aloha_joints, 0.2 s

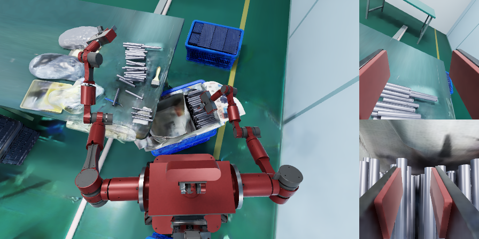R joints 150 -93 -89 -25 28 92 -109, 568 -132 -180, -12 49 -86, 95 32 5, 23. L joints -151 -79 106 -64 -32 47 -19, 894 425 309, 92 -30 -26, -16 -88 44, 51. Camera 1 35 1124, 35 0 -94, -3 -100 -1
[-2.637, -1.375, 1.853, -1.118, -0.565, 0.820, -0.333, 0.55, 2.612, -1.617, -1.556, -0.443, 0.486, 1.602, -1.895, 0.26]

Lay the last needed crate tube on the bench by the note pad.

[-2.637, -1.375, 1.853, -1.118, -0.565, 0.820, -0.333, 0.55, 2.594, -1.532, -1.556, -0.392, 0.543, 1.588, -1.995, 0.24]
